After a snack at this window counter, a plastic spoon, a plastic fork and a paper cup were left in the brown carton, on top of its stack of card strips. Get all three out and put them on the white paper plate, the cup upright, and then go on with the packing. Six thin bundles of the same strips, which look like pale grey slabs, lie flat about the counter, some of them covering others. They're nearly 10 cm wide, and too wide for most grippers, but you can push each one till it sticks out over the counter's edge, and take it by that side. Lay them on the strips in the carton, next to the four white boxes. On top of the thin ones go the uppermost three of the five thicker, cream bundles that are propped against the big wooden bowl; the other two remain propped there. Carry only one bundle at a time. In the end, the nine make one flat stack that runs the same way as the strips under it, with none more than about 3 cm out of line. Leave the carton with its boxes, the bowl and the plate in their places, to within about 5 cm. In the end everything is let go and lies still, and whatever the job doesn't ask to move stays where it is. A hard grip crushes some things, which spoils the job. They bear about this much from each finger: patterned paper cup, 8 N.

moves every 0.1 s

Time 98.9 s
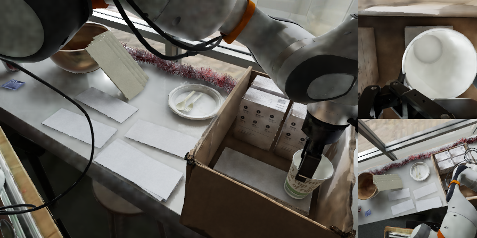C543 R582619341505600496450499414088e465519332

R513502497
R510502498
R508502499
R507502499
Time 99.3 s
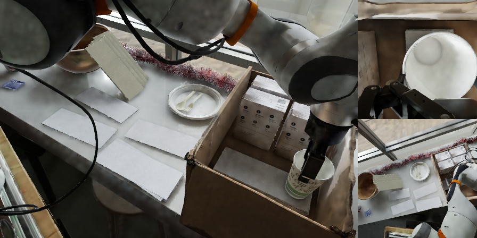C543 R584619340505600496450499414088e466521332

R506502499
R506502499
R504502500
R503501501
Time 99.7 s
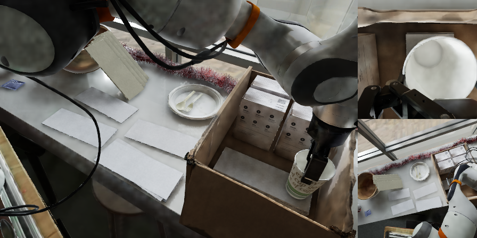C543 R585620340505600496450499413088e466523331

hold
R500499502
R499499502
R498499503
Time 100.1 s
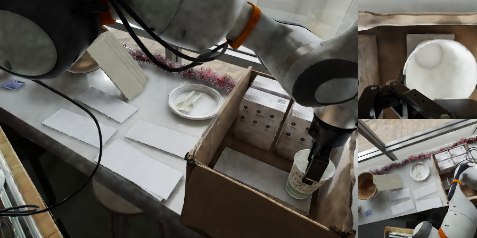C543 R586620340506600496450499413088e466523331

R498500502
R498500501
hold
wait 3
R498500500499500500493
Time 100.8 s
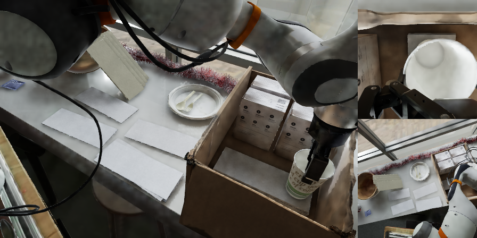C543 R586620340506600497450500413087e466523331

R498500500499500500493
R498500500499500500494
R498501499
R498500499
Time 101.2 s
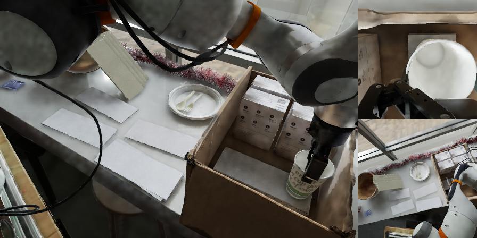C543 R586619340506600497450500413081e466523331

hold
R498501499
hold
hold
hold
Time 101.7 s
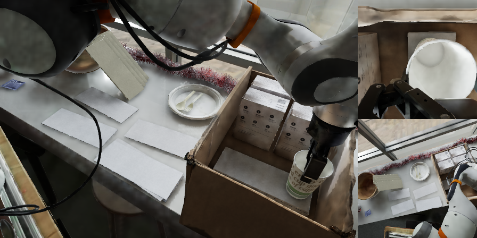C543 R585619341505600497450500413081e466523331

hold
hold
R501500499
R502500499
R502500499
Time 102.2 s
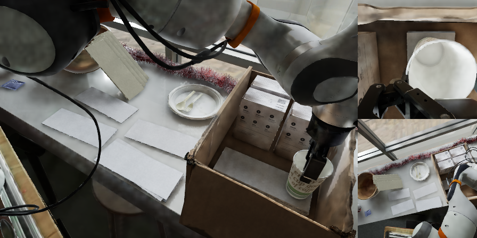C543 R585620341505600496451499413081e466523332

R502500499
R502500499
hold
hold
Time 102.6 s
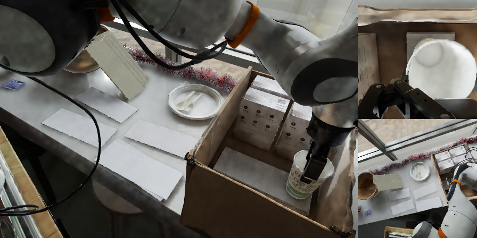C543 R585620340505600496450499413081e466522332

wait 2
R501491500
R501482500
R499458502501501500500
R496436504501503500500
R484422509501508501500
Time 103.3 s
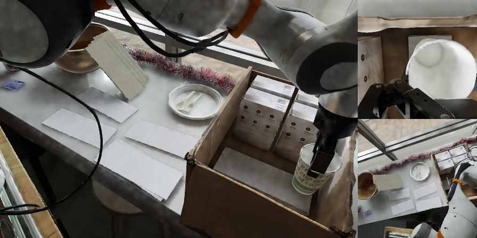C543 R587610340508600495448500414081e464518332

R472417515501513502500
R461419521501517503500
R455423524502519504500
R451429528502521504500
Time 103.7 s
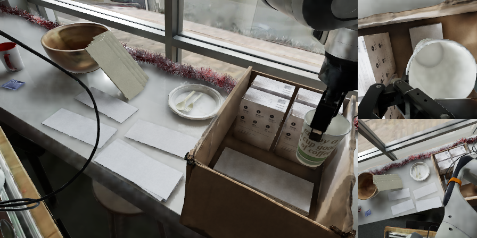C543 R580587345508600493435500424081e457503334

R449434531502523503500
R452448534502523503500
R456460537502522503500
R462471535502520503500
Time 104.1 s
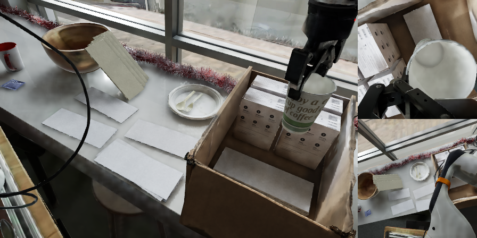C543 R569571355506600492419500441081e448491337

R466481537502519502500
R468487540503520502500
R471491538503518502500
R472494541502518502500
